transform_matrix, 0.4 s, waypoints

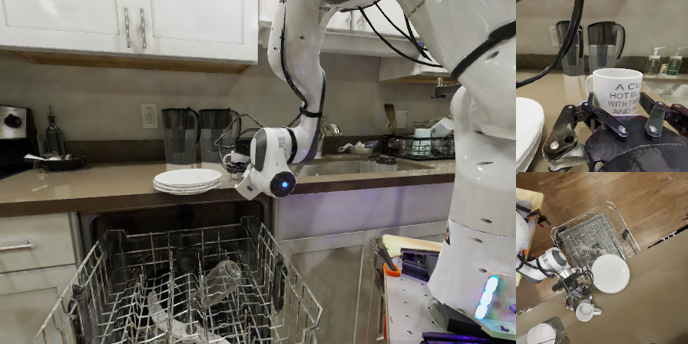R 616 -324 54, 69 -73 -1, -73 -69 1, 80. Camera 184 526 224, 39 -90 -21, -92 -40 0
matrix: 0.020 -0.727 0.687 0.616 -0.001 -0.687 -0.727 -0.324 1.000 0.013 -0.014 0.054; gripper: 0.080

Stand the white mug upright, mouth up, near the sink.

matrix: 0.003 -0.728 0.686 0.619 -0.001 -0.686 -0.728 -0.326 1.000 0.001 -0.003 0.049; gripper: 0.083
